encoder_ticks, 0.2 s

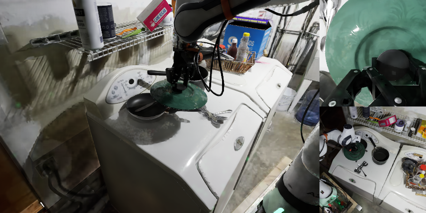R joints 3 -9 3 -128 1 120 10, 490 63 168, -3 3 -100, 6 100 2, 53. Camera 13 533 548, 64 -50 -58, -60 -80 2
2085,1944,2085,589,2063,3409,2163,53

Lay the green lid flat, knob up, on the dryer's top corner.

2105,1885,2114,527,2052,3425,2210,12
